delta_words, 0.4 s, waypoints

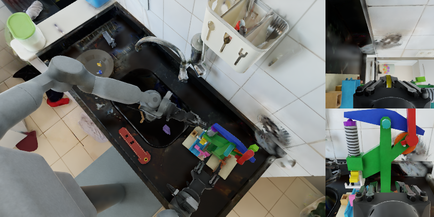R 208 795 74, 62 34 71, 75 0 -66, 44. L 202 795 202, 91 0 -41, 0 -100 -1, 11. Camera 1080, 0 94 34, 100 0 0

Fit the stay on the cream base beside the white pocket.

R right 0 tipaway 0 open 1 L up 1 near 2 tipaway 0 open 14
